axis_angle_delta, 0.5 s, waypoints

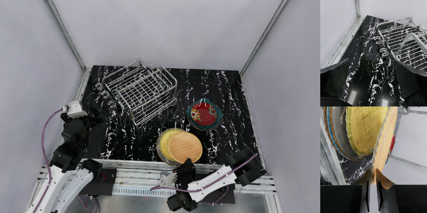R 69 -157 115, 85 17 -50, 49 8 87, 6. L 228 322 290, 95 26 -16, 27 -96 8, 87. Camera -144 -25 994, 51 2 -86, 5 -100 1

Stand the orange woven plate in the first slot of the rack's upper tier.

right position: 0.9 1.5 2.8; rotation: 0.12 -0.86 0.50 10.8; gripper: 0.0
left position: 0.0 0.0 0.0
